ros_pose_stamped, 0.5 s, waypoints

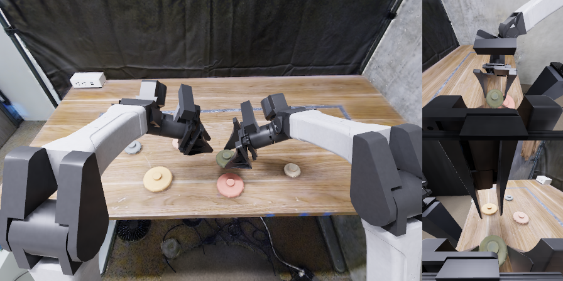R 437 -13 92, 2 90 -43, 100 -4 -2, 65. L 436 49 156, 12 -90 -41, -99 -11 -5, 40. Camera 15 49 626, 68 -2 -73, -4 -100 -1
right_pose: {position: {x: 0.4368, y: -0.0130, z: 0.0917}, orientation: {x: -0.612, y: -0.584, z: -0.379, w: 0.376}}
right_gripper: {position: 0.0646}
left_pose: {position: {x: 0.4360, y: 0.0486, z: 0.1563}, orientation: {x: 0.618, y: -0.569, z: 0.419, w: 0.345}}
left_gripper: {position: 0.0400}

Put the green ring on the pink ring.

right_pose: {position: {x: 0.4384, y: -0.0096, z: 0.0994}, orientation: {x: -0.601, y: -0.587, z: -0.389, w: 0.378}}
right_gripper: {position: 0.0241}
left_pose: {position: {x: 0.4377, y: 0.0424, z: 0.1446}, orientation: {x: 0.614, y: -0.569, z: 0.414, w: 0.357}}
